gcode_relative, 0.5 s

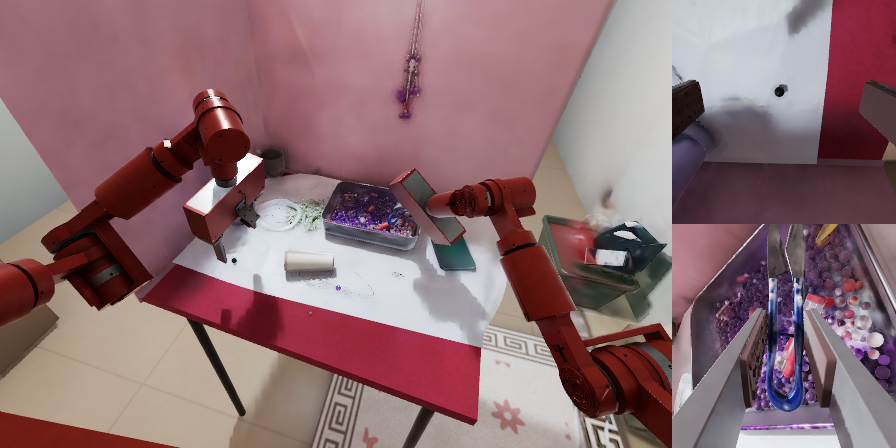R 737 -59 83, 70 26 -66, -32 -71 -63, 22. L 555 287 107, 14 15 -98, -96 27 -10, 94. Base. Head 8 41. Camera 109 7 575, 74 12 -66, 16 -99 0

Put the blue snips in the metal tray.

T1 G91 G1 X10.4 Y2.7 Z-29.4 A0.5 B-0.1 C-0.5 S42.1
